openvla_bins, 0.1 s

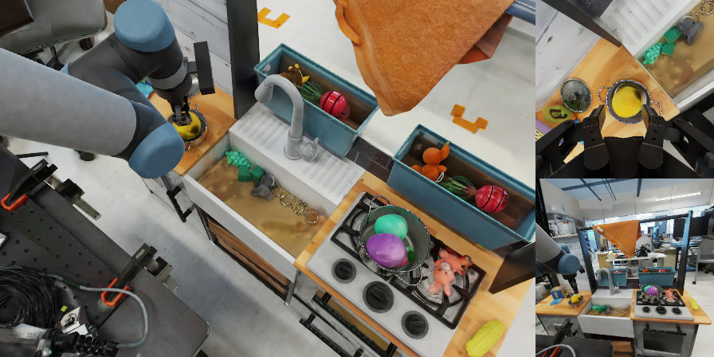R -179 -156 812, -1 22 98, 16 96 -21, 51. Camera 772, 0 -46 -89

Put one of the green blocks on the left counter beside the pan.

127 128 128 127 129 129 150
